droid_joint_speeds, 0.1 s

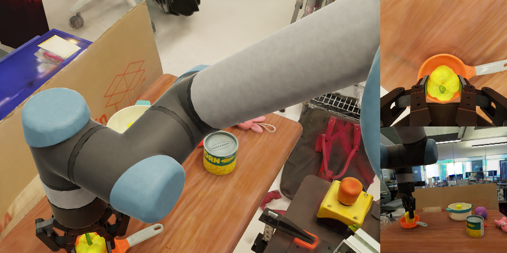R joints -180 -66 111 -135 -90 41, 550 130 57, 0 0 -100, -67 -74 0, 43. Camera 205 379 730, 38 -59 -72, -84 -54 0

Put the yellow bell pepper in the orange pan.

[0.00, 0.00, 0.00, 0.00, 0.00, 0.00, 0.27]
